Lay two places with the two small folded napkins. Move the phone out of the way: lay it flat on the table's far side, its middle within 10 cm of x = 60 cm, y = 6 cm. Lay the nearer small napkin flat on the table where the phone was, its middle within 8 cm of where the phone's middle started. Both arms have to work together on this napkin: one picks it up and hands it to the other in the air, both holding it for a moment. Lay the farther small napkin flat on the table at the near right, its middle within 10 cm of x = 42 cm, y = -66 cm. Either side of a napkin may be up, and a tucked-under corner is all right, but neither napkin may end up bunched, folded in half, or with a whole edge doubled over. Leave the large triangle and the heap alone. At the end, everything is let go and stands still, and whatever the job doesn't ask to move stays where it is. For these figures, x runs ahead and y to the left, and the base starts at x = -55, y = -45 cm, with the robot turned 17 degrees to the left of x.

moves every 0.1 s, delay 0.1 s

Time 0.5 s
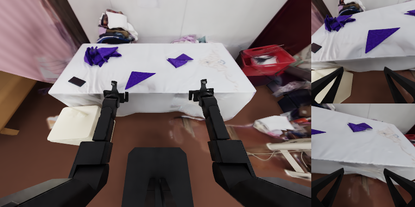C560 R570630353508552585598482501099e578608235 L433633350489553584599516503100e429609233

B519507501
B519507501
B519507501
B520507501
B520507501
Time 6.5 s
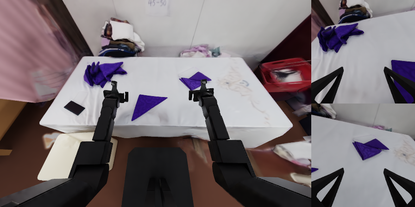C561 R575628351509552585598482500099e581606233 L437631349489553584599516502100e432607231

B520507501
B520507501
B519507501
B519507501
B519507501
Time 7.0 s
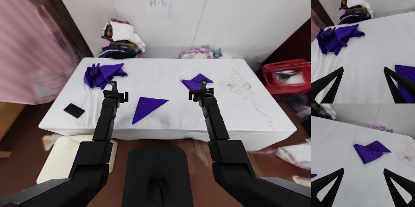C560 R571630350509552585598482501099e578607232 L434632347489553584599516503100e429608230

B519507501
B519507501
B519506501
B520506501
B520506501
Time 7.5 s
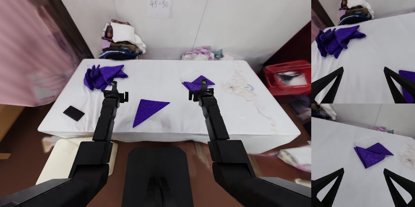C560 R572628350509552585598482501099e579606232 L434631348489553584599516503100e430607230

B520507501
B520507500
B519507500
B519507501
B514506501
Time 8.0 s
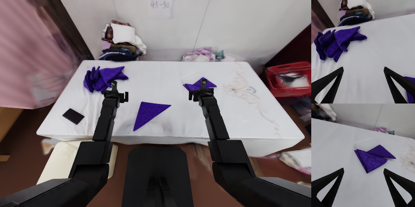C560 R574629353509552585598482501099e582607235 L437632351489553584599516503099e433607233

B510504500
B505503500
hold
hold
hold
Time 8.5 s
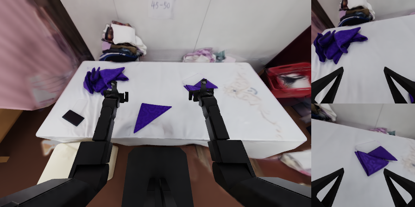C560 R574631346511552585598482498099e580608229 L436633347491553584599516500099e429609229

R503505501496496500487
R507509503492492500487
R517509508489490499476
R519507511488488498483
R519508512488488498474
R516512509487488499484
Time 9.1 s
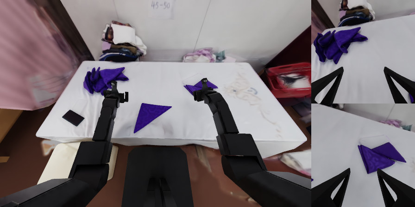C560 R577637347494568573596486522058e589603235 L436633347491553584599516500099e429609229

R516514508487488499474
R517514508487488499483
R518514508486488499474
R518514509486489499484
R517517512487490499478
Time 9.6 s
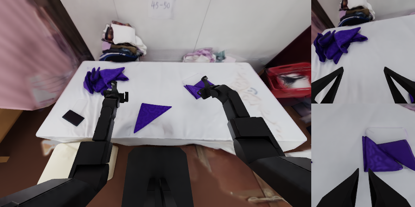C560 R583643351478583551588494547014e599593249 L436633347491553584599516500099e429609229

R515518512489491499487
R512514508492496499500
R510513506495500498500
R505513506
R502511507
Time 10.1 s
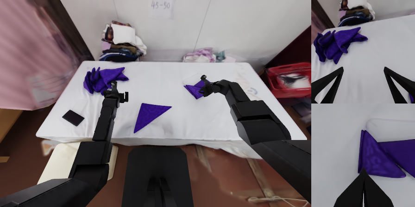C560 R587650355475588540584500554000e602584263 L436633347491553584599516500099e429609229

R501506508
R498505507
R495506506
R494506506
R495505507
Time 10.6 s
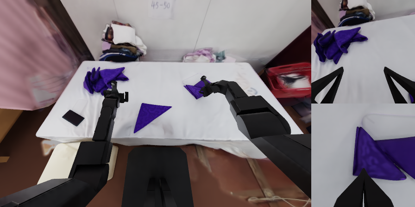C560 R589653358475588540584499554000e601581268 L436633347491553584599516500099e429609229

R496503506
R496501503
R495500502
R495500502
R495500502
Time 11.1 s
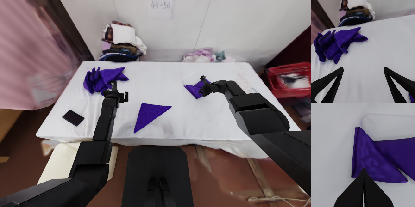C560 R589654359475589539585500553000e600580271 L436633347491553584599516500099e429609229

R495499502
R496498503
R498498502
hold
hold
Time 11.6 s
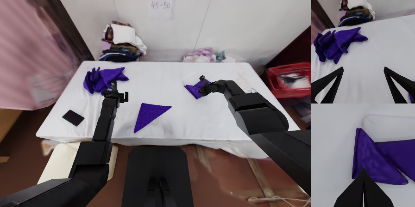C560 R588654359475589539584499554000e599579272 L436633347491553584599516500099e429609229

hold
R500504500
R500507500
R500507499
R501507499
R502508499
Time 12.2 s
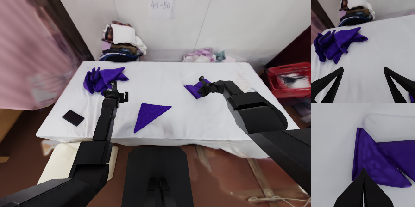C560 R587656359475588540584499555000e599579273 L436633347491553584599516500099e429609229

R502507500
R501507500
R501508499
R501507499
R502508499
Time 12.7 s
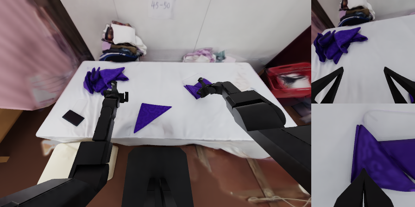C560 R587660359474588540584500555000e597577276 L436633347491553584599516500099e429609229

R502508500
R502508498
R502511495
R500500500500500500500
R500500500500500500500
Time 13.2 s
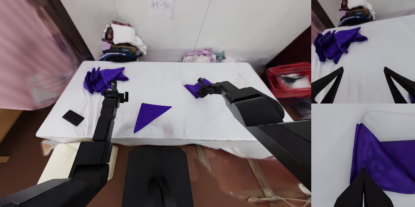C560 R587660361475588540583499555000e596575279 L436633347491553584599516500099e429609229

hold
R503503497
R504505486
R503505475
R502505469
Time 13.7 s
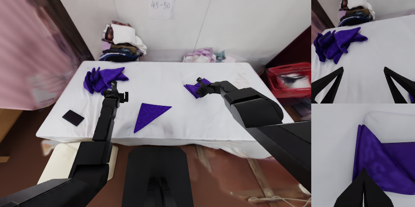C560 R583660359473588540582499557000e597578275 L436633347491553584599516500099e429609229

R509502469
R509501470
R507501469
R507501470
R508502469
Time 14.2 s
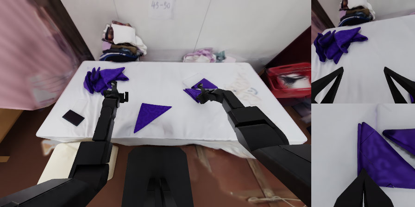C560 R584661345473587541582499557000e601589257 L436633347491553584599516500099e429609229

R509492480
R509484490
R509470499
R507460501
R508474500
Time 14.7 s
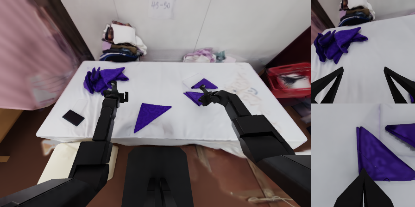C560 R584652340473588539583500556000e604591248 L436633347491553584599516500099e429609229

R508490499
R508500496
R508501496
R508502495
R509502495
R508502496
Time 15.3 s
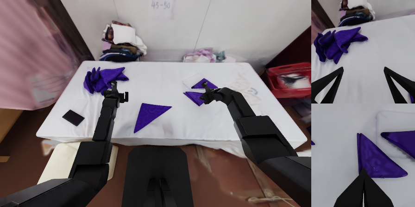C560 R585650340474587541583499556000e604591247 L436633347491553584599516500099e429609229

R504500499
hold
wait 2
L488500494499495499500
L476500489497490498500
L468497485497486496500
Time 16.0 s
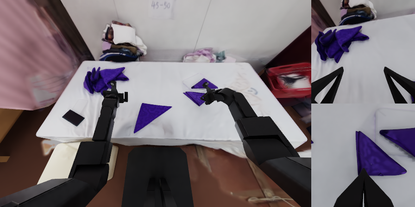C560 R586649340474587541583499555000e605591246 L431634346486556582599516506099e429609229

L468498482497486496500
L478499485498490497500
L479499485498489496500
L474500483497487495500
L479499486498489496500
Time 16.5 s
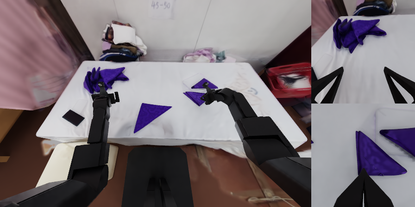C560 R586649340474587541583499555000e605591246 L415633339471561573595512527099e429609226

L479501485498489497500
L475502483497487496500
L479502486497490496500
L478501487498490497500
L472501485498487496500
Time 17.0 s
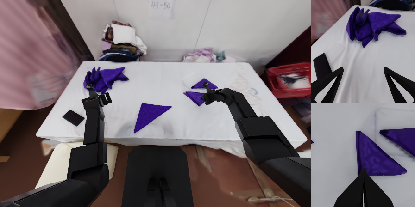C560 R586649340474587541583499555000e605591246 L403634332461567563589509545099e430610225

L476501488499489497500
L476503489499489496500
L472505487498487495500
L474504490499488496500
L475506491499489496500
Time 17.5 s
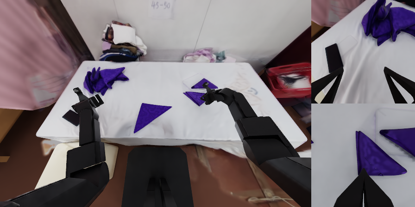C560 R586649340474587541583499555000e605591246 L390635325453572552578506562099e430610226

L470508488499487494500
L473507490499489495500
L472506490498488496500
L471508488498486495500
L474507491499489496500
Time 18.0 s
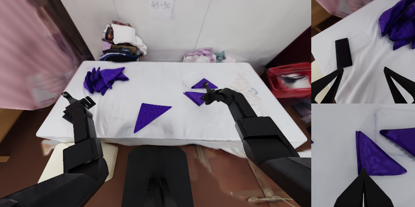C560 R586649340474587541583499555000e605591246 L376639319449577539563502578099e428609229

L473508489499489496500
L471511487498487494500
L475510490498489495500
L475511491499493498500
L479517491500496498500
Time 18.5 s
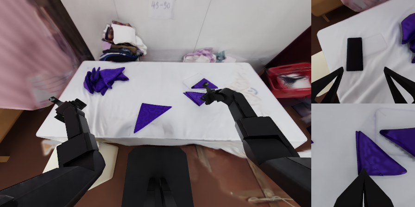C560 R586649340474587541583499555000e605591246 L363642314448580529549500587099e424608232

L479519488499497498500
L482515489499497498500
L486512492
L490511494
L492510495
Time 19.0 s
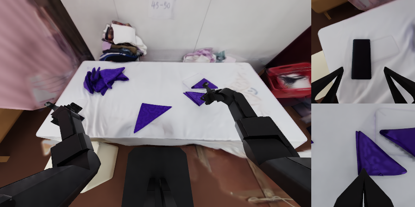C560 R586649340474587541583499555000e605591246 L355648310448581527547500588099e421606232

L493509496
L493508496
L494507496
L493507496
L493507496
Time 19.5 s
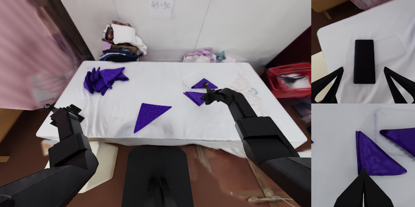C560 R586649340474587541583499555000e605591246 L353651309448581527547500588099e419606232

L496506497
L498504498
L500502500
L500502500
hold
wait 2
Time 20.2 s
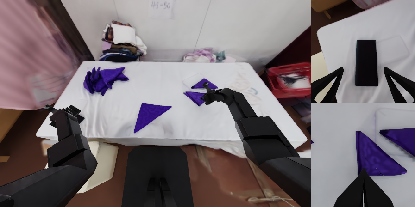C560 R586649340474587541583499555000e605591246 L351652308448581527546500589099e419606232

hold
hold
hold
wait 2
L499502501
L498504503
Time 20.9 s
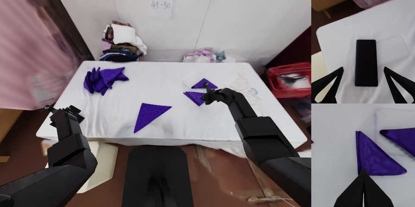C560 R586649340474587541583499555000e605591246 L351653308449582527546500589099e419605232

L497506504
L497507504
L498506503
L499506502
L498506503
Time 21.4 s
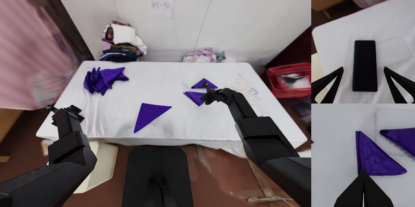C560 R586649340474587541583499555000e605591246 L350655310449581527546500589099e418605235

L498506504499501500500
L498506504
L498505503
L500507502
L501508501
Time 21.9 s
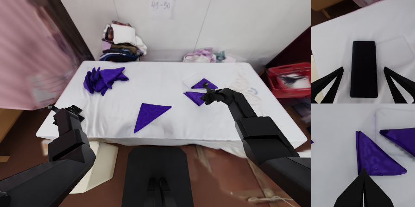C560 R586649340474587541583499555000e605591246 L349658312448581527546500589099e417604237

L502508500
L501507500
L501507501
L500506501
L500507500
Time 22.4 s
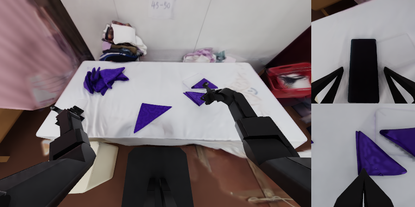C560 R586649340474587541583499555000e605591246 L349661312449582527547500589099e417604238

L500508499
L500507499
L501508499
L502511498
L503513497
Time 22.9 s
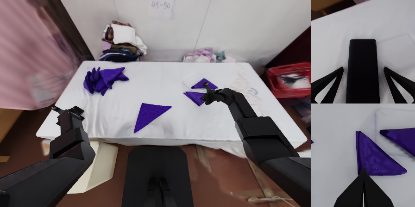C560 R586649340474587541583499555000e605591246 L348662313447580528547500588099e416603239

L500500500500500500500
L500500500
hold
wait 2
L501500500
L501500500500500500460
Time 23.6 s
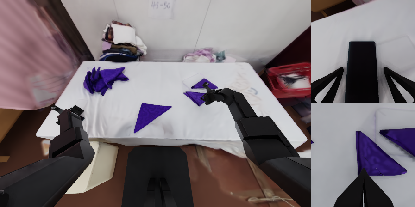C560 R586649340474587541583499555000e605591246 L348662313447580528547500588099e416603240

L501500500500500500460
L501500500500500500460
L501500500500500500460
L501500501500500500460
L501500501500501500460
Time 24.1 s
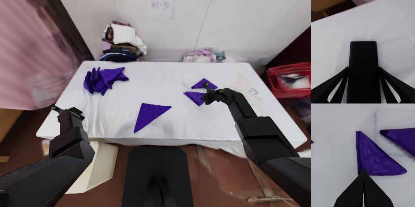C560 R586649340474587541583499555000e605591246 L348662313447580528546500589072e416603239

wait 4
L503482499
L506464499
L510446504502501504490
L516439508503501505490
L525452515504506504490
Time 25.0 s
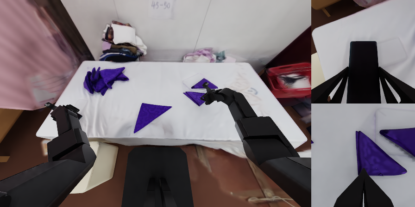C560 R586649340474587541583499555000e605591246 L353647313449583525545500589072e418605236

L530468517504512503490
L533481511501513503490
L521489504500507503490
L523491508501507502490
L529490512501510501490
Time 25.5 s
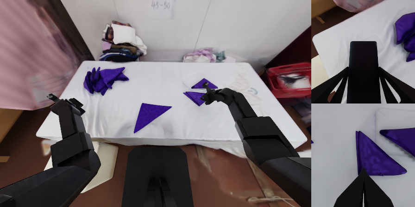C560 R586649340474587541583499555000e605591246 L365639318453581534558499581072e422607232

L536490513501512501490
L526494508501508502490
L525493508501507502490
L530491510501509502490
L537490513501511501490
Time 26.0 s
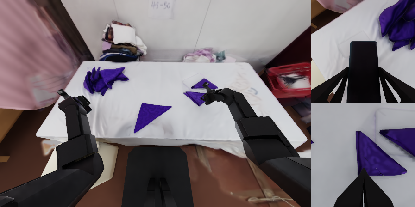C560 R586649340474587541583499555000e605591246 L379635323458581542571500571072e425608231

L528494509501508501490
L525494508501508502490
L529493509500510501490
L537492513501511501490
L527493510502507501490
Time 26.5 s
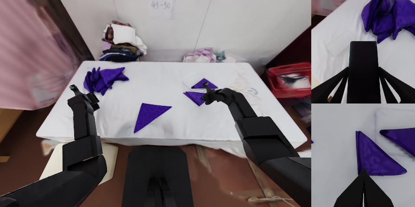C560 R586649340474587541583499555000e605591246 L394634328466581547581500558072e427609231

L527494510501508500490
L530494512501510501490
L536492516502511501490
L528494511502508500490
L527494513502508500490
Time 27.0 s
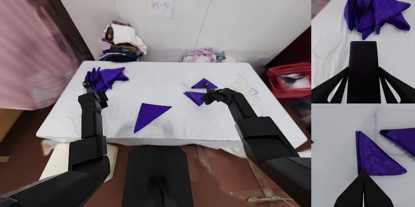C560 R586649340474587541583499555000e605591246 L409634333474582551589500546072e430609232

L529493517502509501490
L537492521502511500490
L528492518502508500490
L526494518502508500490
L528497519501509500490
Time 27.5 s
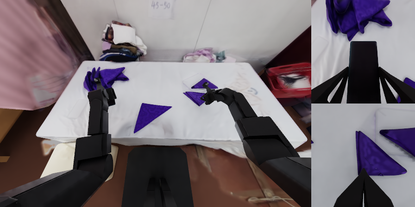C560 R586649340474587541583499555000e605591246 L421632338481581555595501532072e432609236

L536498523501511500490
L527498518501508500490
L526500518500508499490
L528502520500509500490
L535501525501511500490
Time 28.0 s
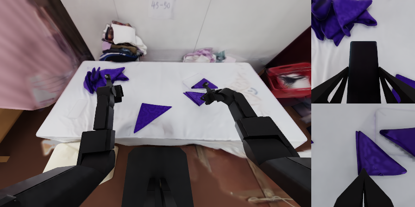C560 R586649340474587541583499555000e605591246 L434633346489581557599502516072e434608242

L528500518501508499490
L525502518500507499490
L527503521500509500490
L534502526501511499490
L527500519501508499490
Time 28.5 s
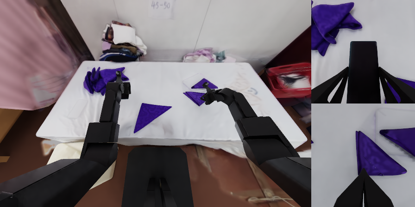C560 R586649340474587541583499555000e605591246 L448634355499581559600501500072e435606250

L525503518500507500490
L528506521500509500490
L534505526500511499490
L526501520500508499490
L524504518500507500490
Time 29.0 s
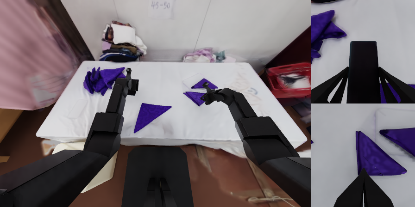C560 R586649340474587541583499555000e605591246 L460637364508581558599501485072e438603260

L527506521500509500490
L534506524499511500490
L527501519500507499490
L525503518500507499490
L528507520499510500490
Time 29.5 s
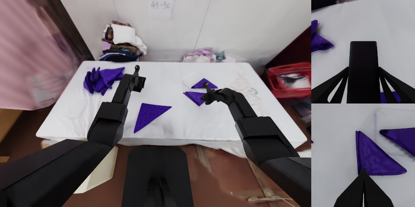C560 R586649340474587541583499555000e605591246 L471639372516581557596501471072e441597271

L532506524499511500490
L526500519500507499490
L524504517499507500490
L527509518499509500490
L531508522498510501490
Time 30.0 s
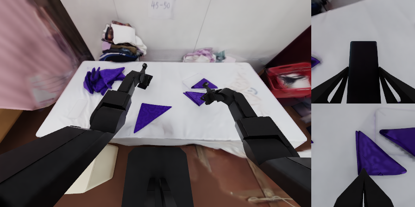C560 R586649340474587541583499555000e605591246 L483643382526581553590500456072e445587284

L525502517499507501490
L522492513497507502490
L512513505498505501490
Re503508495 L515502510500505502490e521455534
R501503503 L512504507500504501490e517467526
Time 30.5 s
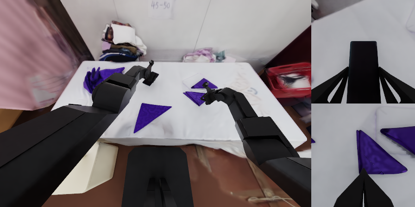C560 R585647340473587541583499556000e605592245 L494641389533579552585500447072e452571298

R502508500 L505505502496503503490
R502506500 L500511500
R501505501 L498516499
R501505501 L499514501e499516499
R502505501 L500512502e499517498
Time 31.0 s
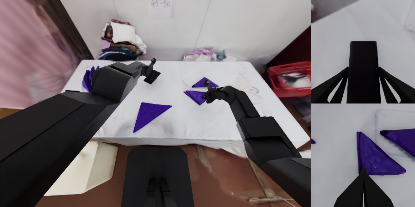C560 R584643345473588539581499558000e607589250 L492637391530582548584501446072e455560305

R502505501 L501512502
R502505500 L501512502
R502505500 L511497508503503500490
R501504500 L512494509503503500490
R500503500 L509493511503502499490
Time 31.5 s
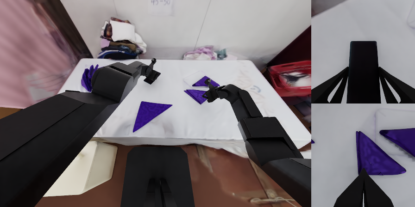C560 R583640350473588540582499557000e606589255 L493637397531583547583500445072e454559311

R500502500 L509492510502502499490
R501503501 L508495509
R501503500 L507499507
R501502500 L507503505
L507504505
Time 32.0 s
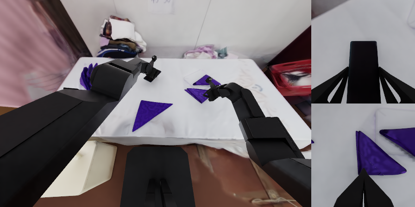C560 R589641344473587541583499556000e611593248 L499638394531583546582501443072e459562307

L507504505
R500503501 L507505505
R499503500 L508502506
R499503501e501513500 L512494509
R500502501 L511495508
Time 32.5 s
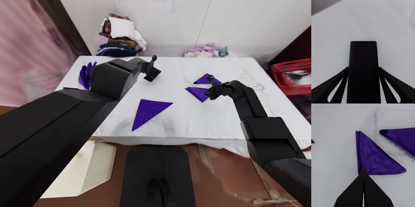C560 R586631345473587540582499557000e610587249 L496631394530583546583501444072e457556307

R501502500 L510499507503501498490
R500501501 L506504505
L504506504
R499502501 L504506504
L504506504
